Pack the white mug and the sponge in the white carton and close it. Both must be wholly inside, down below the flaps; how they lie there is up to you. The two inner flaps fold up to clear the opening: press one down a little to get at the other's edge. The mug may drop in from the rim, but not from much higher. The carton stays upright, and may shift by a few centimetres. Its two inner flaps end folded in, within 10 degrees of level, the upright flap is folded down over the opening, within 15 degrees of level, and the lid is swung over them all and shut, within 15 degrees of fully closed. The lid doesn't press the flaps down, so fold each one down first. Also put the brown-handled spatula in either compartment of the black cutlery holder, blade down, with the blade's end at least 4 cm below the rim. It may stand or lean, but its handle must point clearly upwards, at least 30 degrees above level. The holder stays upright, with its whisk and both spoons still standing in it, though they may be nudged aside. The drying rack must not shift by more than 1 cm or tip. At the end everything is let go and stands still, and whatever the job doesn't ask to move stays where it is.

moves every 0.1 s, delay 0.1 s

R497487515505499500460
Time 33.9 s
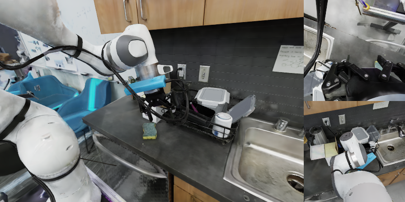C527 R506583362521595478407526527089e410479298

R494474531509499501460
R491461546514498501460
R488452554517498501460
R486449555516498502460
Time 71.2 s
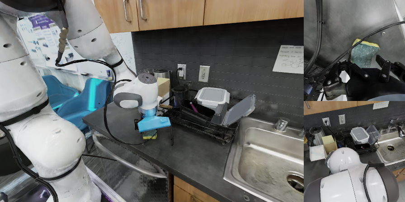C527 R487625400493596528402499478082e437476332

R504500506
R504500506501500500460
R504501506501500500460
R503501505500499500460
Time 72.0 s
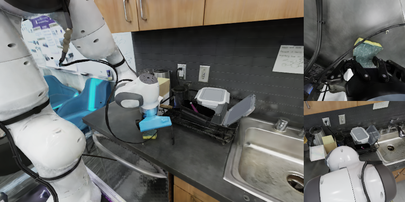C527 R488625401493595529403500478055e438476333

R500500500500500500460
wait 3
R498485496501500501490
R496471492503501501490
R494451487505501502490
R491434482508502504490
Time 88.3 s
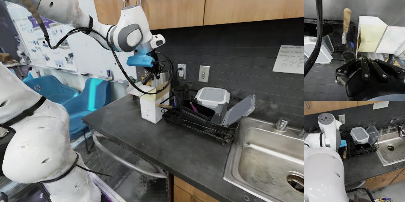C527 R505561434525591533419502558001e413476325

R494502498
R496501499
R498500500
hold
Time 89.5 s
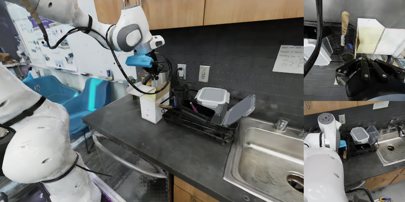C527 R503562433523592532419500558001e413476325

R533504483495501503500
R540505479494500504500
R537516482494500504500
R532527486494499504500
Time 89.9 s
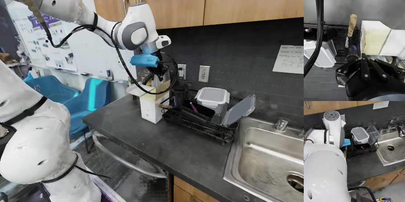C527 R511562426520594528420500559001e416476326

R520539494494499503500
R511546500495499503500
R495532513496499501500
R483518523
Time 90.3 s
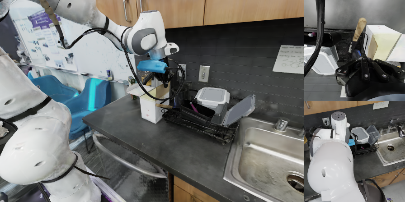C527 R514573424515596523419499558001e422475329

R475506527499500499500
R470504530
R469507531
R470511529499502498500
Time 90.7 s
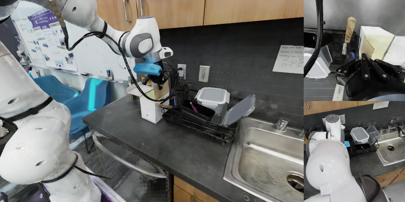C527 R504575432513597522418498557001e423475331

R475521526499502497500
R479530523499502497500
R487537517499502497500
R492541512499502497500
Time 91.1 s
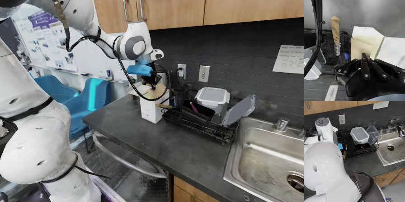C527 R496580438515597520418501557001e424475332

R498531508499502497500
R501520506
R498499509499502495500
R492487512497502493500
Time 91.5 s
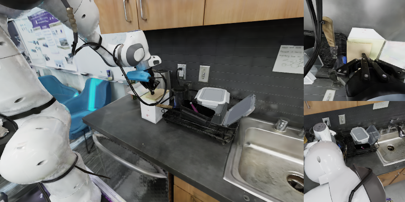C527 R495586439517597518418504557001e426476334

R480474520495503489500
R470462526492503486500
R465464529492503485500
R465471530493503486500
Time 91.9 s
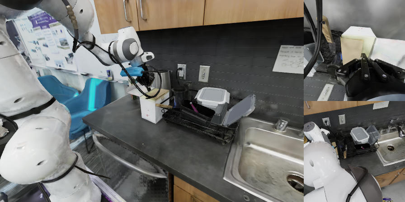C527 R487579445527596511419516556001e424476335

R469481529494504488500
R471487530495504489500
R471491534495503490500
R471493536496502492500
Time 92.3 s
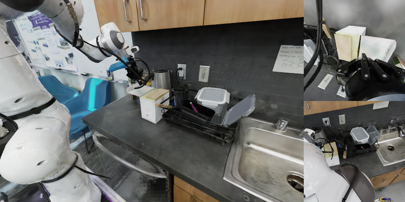C527 R476573451540592503423532555001e424476337

R472495536497502493500
R475496533498502495500
R479498530499502496500
R483499527500502497500
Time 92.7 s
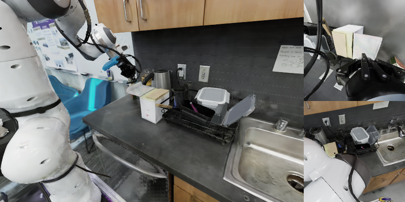C527 R468571457547588498426540554001e431478343

R486500524500502497500
R488500521500502497500
R489501519e513509519
R490501517e510508517
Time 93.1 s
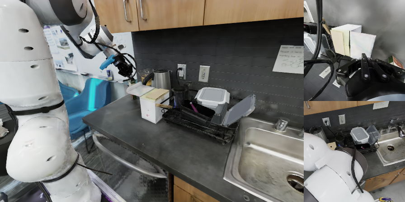C527 R464570461549587496427543553001e437480347

R492501516501501497500
R493500515501501496500
R494501514501501497500
R496502513
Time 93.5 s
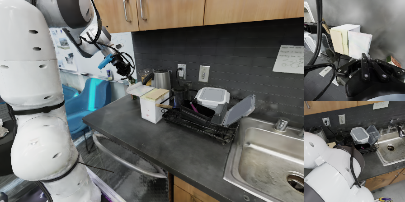C527 R461569462550587495428545553001e438481349

R499503512
R501504511502501498500
R501504510502501498500
R500504509502501498500
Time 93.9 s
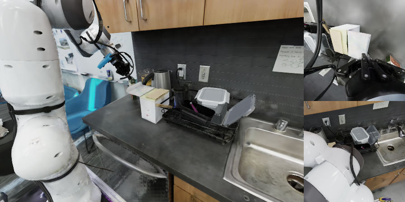C527 R461568463550587495428545553001e439481350

R500504509502501498500
R499504508
R500503505
R500502503
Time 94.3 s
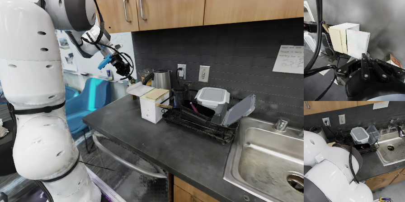C527 R461569465551586496429545554001e439482352

hold
hold
hold
hold
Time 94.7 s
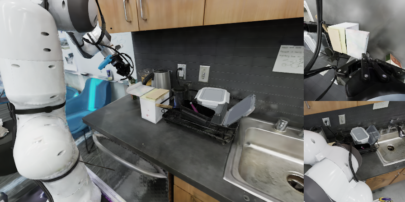C527 R461570466551586496429545554001e440483354

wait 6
R494511505496501497500
R488523511493501494500
R481535518490502493500
R479548521488503494500
R481555521487504495500
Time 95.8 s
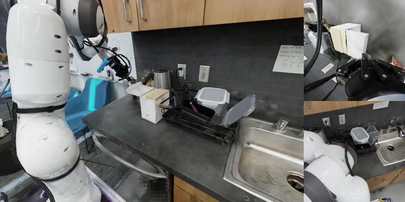C527 R457574466559580488434556550001e442488361

R486553520488504496500
R495552512489505498500
R503549505490505499500
R515536495491505499500
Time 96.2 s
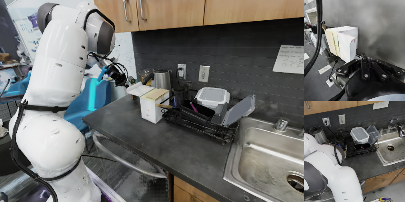C527 R454589469563574477439565545001e444498375

R522524489491505498500
R523504486494504500500
R521488486497502501500
R518466487503499505500e499469467
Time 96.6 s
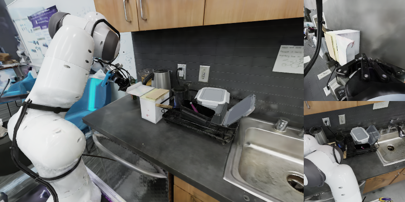C527 R461594465563571469444570544001e446501377

R515447485508496508500e493453447
R519438478511494510500
R525435469512493510500
R531449461511494510500
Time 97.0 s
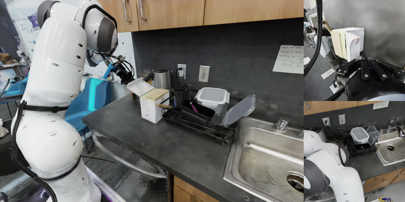C527 R466577464558578477438561550001e444492366

R534466458511494510500
R533479459510495509500
R534492459510495509500
R535499459510496510500
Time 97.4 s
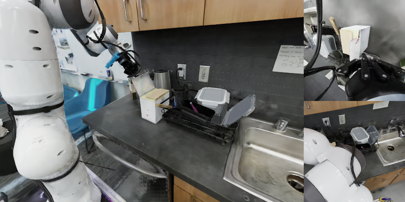C527 R476567455550586488430548554001e437480347

R534503462510497509500
R535510464510497510500
R535516467511497510500
R532520471511497510500
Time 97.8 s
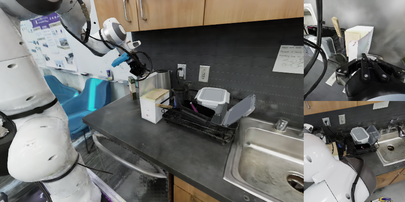C527 R487568446540592497425534556001e428476338

R529525474511498510500
R524527478510498509500
R519526482509498508500
R515522485508498507500
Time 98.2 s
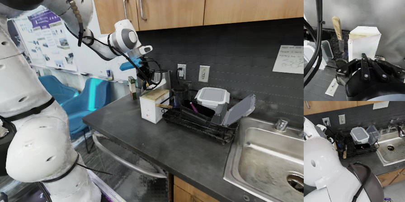C527 R495576440530595505422521559001e426476334

R512517488507498505500
R509514491506498504500
R506512493505498503500
R504511494504498502500
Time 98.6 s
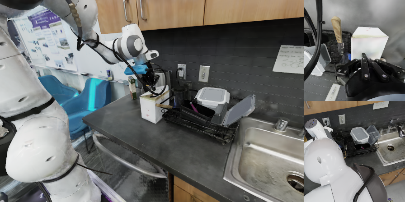C527 R498580438525596510421515559001e427476333

R504511495504499502500
R504511495504499502500
R505511496504499502500
R505511496503499501500
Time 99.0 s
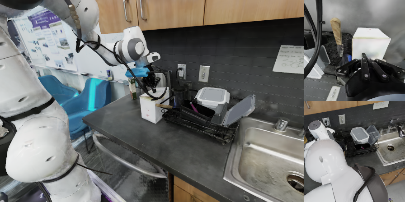C527 R498583436524597511420513559001e428476333

R504508498503499501500
R504506499503499501500
R503505500503498501500
R503505499502498501500
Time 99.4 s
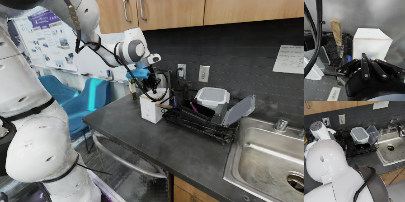C527 R499584436523597512420512559001e428476333

R503505499
R503505499
R503505499
R502505498
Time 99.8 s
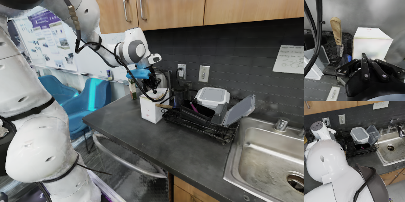C527 R499584436523596514420511559001e428476333

R501505497
R500505497
R500505497
R500505497
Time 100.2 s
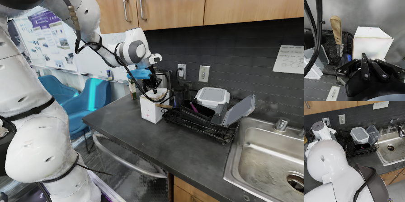C527 R500584437523596514419510558001e428475333

R500505497
R501495489501501503500
R502484481503502505500
R505474464502506508540
R506465450500509509540
R504470446497511508540
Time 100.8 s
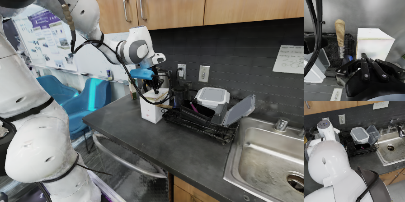C527 R503581430516597516422502562013e425475330

R500479451496511507540
R496489458495509506540
R495496466495508505531
R495497476496506504522
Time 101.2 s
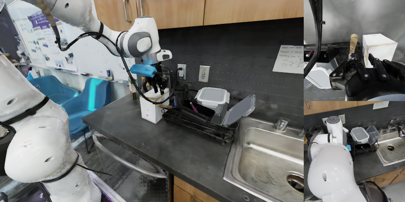C527 R505577417511599512428499570049e420475326

R496498481496505503513
R496498484497505503500
R496498485497505503500
R496497486497505502500
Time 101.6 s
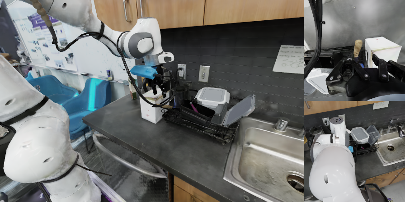C527 R505579412509599510430499572062e419475325

R496496486497505502500
R496496487497505502500
R496495487497506502500
R496495489497506502500
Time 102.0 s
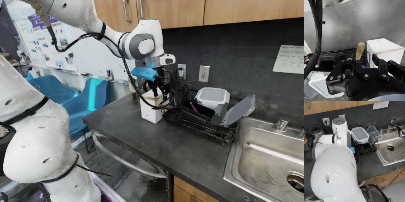C527 R506580409507599508432499573062e419475325

R495494492497505501500
R495493494498504501500
R495492496498504500500
R495492496498503500500
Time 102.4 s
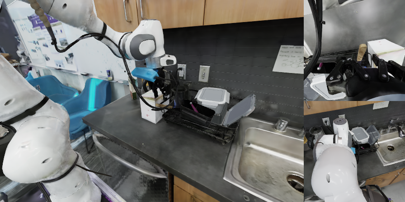C527 R506581408507599508433499574062e419475325

R495492496498503500500
R495492496498503500500
R496492497498503500500
R497494498
R499496500
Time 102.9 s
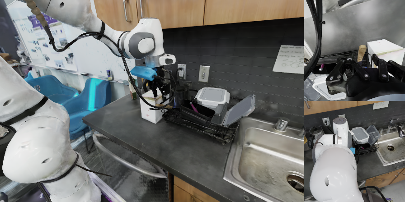C527 R504579407506600507435499576062e418475324

hold
R501501502
R501501502
R501501502
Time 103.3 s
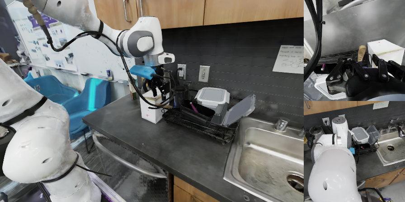C527 R504578407507600506436500577062e417475324

R501501502
R501501502
R501501502
R501501502
R501501502
